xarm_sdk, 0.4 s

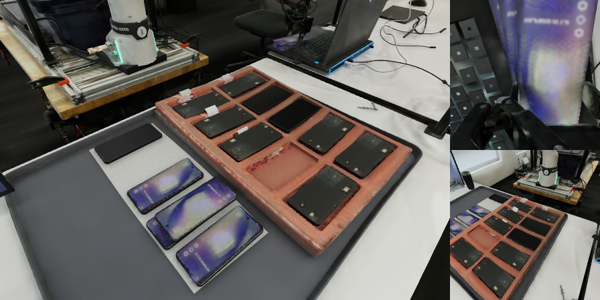R 326 568 55, 1 0 -100, -95 31 -1, 69. Camera 858 -480 466, -47 54 -69, 74 67 2
arm.set_servo_cartesian([325.6, 568.2, 54.9, -179.4, 0.2, -107.8])
arm.set_gripper_position(665)

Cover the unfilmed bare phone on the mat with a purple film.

arm.set_servo_cartesian([340.6, 491.0, 104.6, -179.7, -0.1, -106.6])
arm.set_gripper_position(569)
